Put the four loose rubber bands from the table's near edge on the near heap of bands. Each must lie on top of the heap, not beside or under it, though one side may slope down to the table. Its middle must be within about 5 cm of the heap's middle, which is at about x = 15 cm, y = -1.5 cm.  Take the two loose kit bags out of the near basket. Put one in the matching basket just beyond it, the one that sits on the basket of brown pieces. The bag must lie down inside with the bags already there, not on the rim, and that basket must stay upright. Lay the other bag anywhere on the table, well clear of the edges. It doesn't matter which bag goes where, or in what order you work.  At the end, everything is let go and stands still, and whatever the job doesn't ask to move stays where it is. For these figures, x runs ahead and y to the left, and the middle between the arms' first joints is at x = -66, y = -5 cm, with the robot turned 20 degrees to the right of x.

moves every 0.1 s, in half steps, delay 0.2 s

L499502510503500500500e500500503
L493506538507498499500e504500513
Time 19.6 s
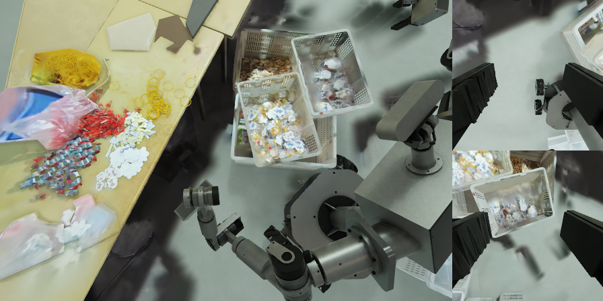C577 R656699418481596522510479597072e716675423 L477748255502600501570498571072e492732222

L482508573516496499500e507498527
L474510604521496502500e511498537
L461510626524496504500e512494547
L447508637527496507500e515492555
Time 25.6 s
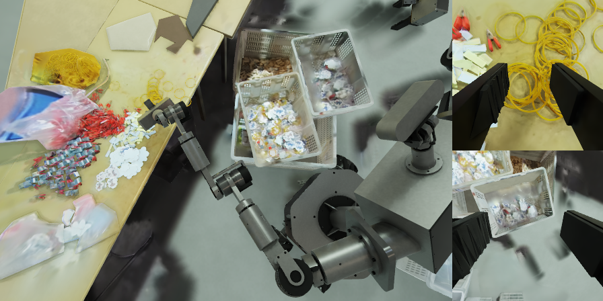C577 R656699418481596522510479597072e716675423 L424752350466583544577498563055e496706264

L500502500500500500508
L500494500500500500505
L500488500
L532470516500506500507
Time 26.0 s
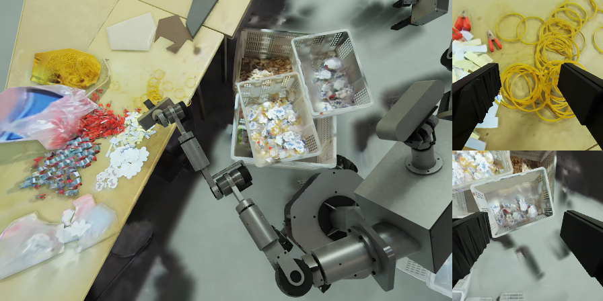C577 R656699418481596522510479597072e716675423 L424752350465583544577498564065e496706264

L565454529500512500506
L545472523501508501500
L510494507
hold
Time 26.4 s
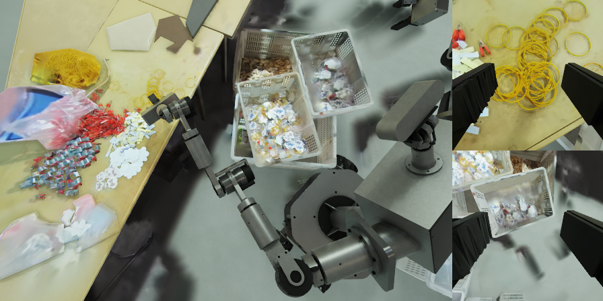C577 R656699418481596522510479597072e716675423 L432744354467582547581499559072e498706265

hold
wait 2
L548504523500508500500e518510507
L640514562500524500500e555530516
L663518569499528499500e565532517
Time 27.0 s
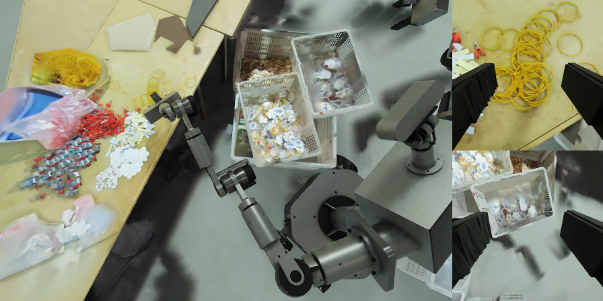C577 R656699418481596522510479597072e716675423 L435745355467582547581499558072e501707266

L586512533499516499500e534514509
L518502507
hold
hold
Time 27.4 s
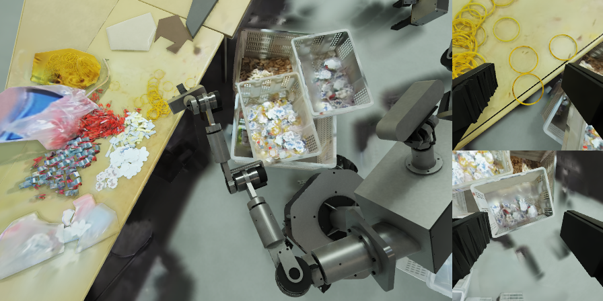C577 R656699418481596522510479597072e716675423 L456747364475583550588499547072e508711268

hold
L500512497
L500524497
L500530497
L500528497
L500522497
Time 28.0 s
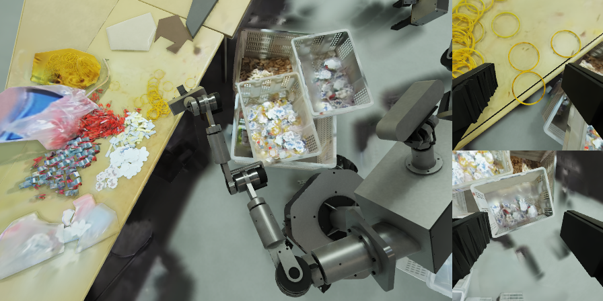C577 R656699418481596522510479597072e716675423 L456751363475583550588499547072e508712267

L499518499
L500514500
L501510499500498500490
L500504500500498500490
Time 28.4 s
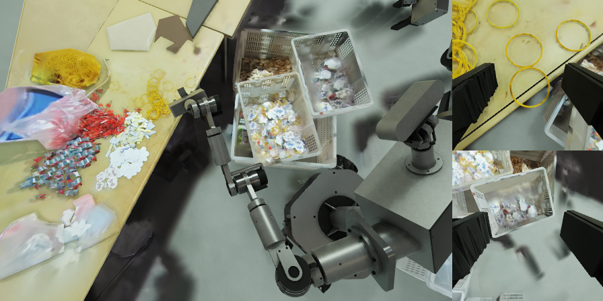C577 R656699418481596522510479597072e716675423 L456755363475583550588499547072e509714266

L500502500500500500486
L500500500500500500488
L500502500500500500486
L500502500500500500488
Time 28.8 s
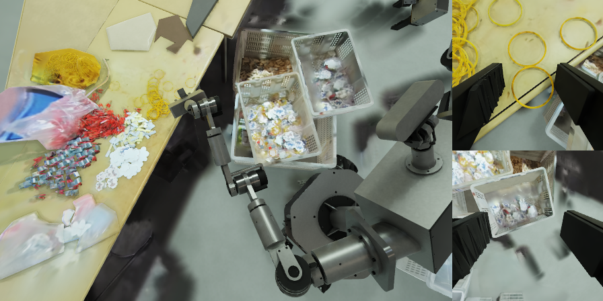C577 R656699418481596522510479597072e716675423 L455755363474583550588500547053e509714266

L500488500500500500495
L500476500500500500495
L468464487500500500495
L435452477500500500505
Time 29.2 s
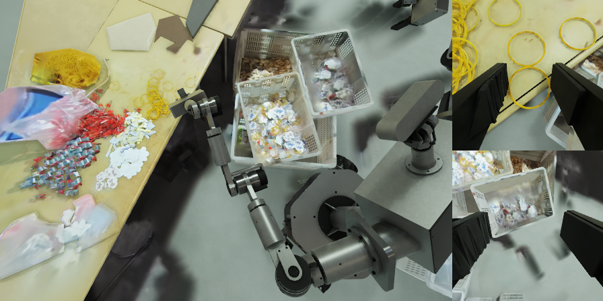C577 R656699418481596522510479597072e716675423 L455753363474583550588499547046e507713266

L452468483
L487490496
hold
hold
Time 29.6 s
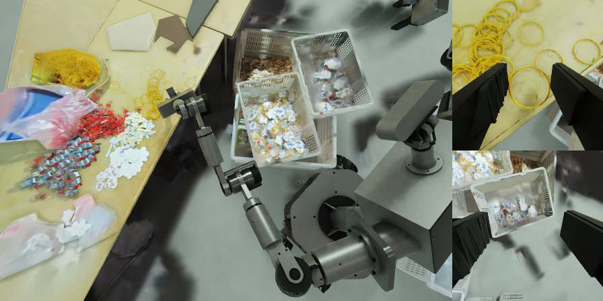C577 R656699418481596522510479597072e716675423 L447747360473582550588499548046e503710266

hold
L475504494e483494494
L418514477500502500500e451476481
L375520452e427464468
L392512450e441470471
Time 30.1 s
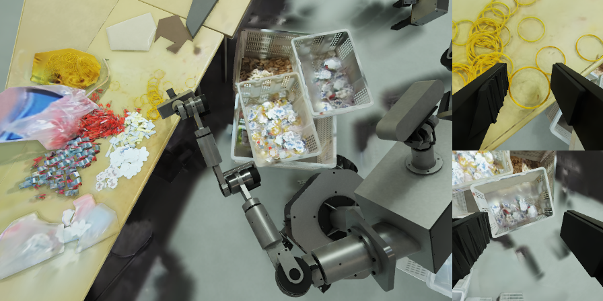C577 R656699418481596522510479597072e716675423 L441749358475583550589499546046e500708265

L449504474e475486486
L490498496
hold
hold
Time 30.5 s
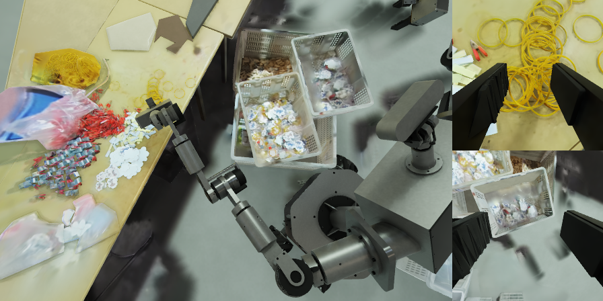C577 R656699418481596522510479597072e716675423 L427751352475583550588499547046e491704261

hold
hold
L497502500500498500514
L497506500500498500508
L500504500500500500508
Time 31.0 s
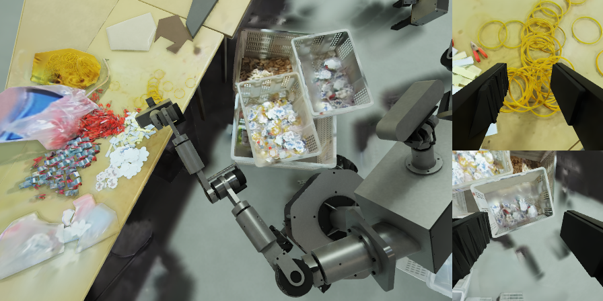C577 R656699418481596522510479597072e716675423 L427751352474583550588499547055e491704261

L500502500500500500508
L500494500500500500505
L500488500
L527470524504502501507
